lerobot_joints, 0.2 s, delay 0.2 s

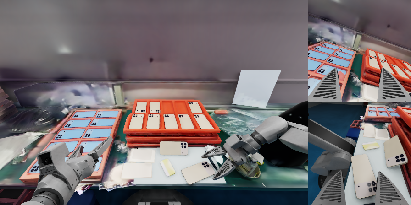R joints -59 -68 -31 -82 23 17 78, 226 -246 74, -9 70 -71, 99 14 1, 99. L joints 140 -18 -10 -167 -16 31 -12, 218 264 260, 93 1 -36, 12 -95 30, 119. Base. Camera -118 26 676, 84 0 -54, 0 -100 0
{"right_j1.pos": -58.7, "right_j2.pos": -68.5, "right_j3.pos": -30.6, "right_j4.pos": -82.0, "right_j5.pos": 22.6, "right_j6.pos": 17.4, "right_j7.pos": 78.1, "right_grip.pos": 82, "left_j1.pos": 139.9, "left_j2.pos": -17.7, "left_j3.pos": -9.8, "left_j4.pos": -166.7, "left_j5.pos": -16.0, "left_j6.pos": 30.7, "left_j7.pos": -11.5, "left_grip.pos": 99, "forward.pos": 0.0, "left.pos": 0.0, "turn_left.pos": 0.0}

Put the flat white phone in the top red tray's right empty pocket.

{"right_j1.pos": -23.0, "right_j2.pos": -65.3, "right_j3.pos": -77.2, "right_j4.pos": -66.7, "right_j5.pos": 29.0, "right_j6.pos": 31.2, "right_j7.pos": 78.1, "right_grip.pos": 78, "left_j1.pos": 139.9, "left_j2.pos": -17.7, "left_j3.pos": -9.8, "left_j4.pos": -166.7, "left_j5.pos": -16.0, "left_j6.pos": 30.7, "left_j7.pos": -11.5, "left_grip.pos": 99, "forward.pos": -0.1, "left.pos": -0.1, "turn_left.pos": 0.0}
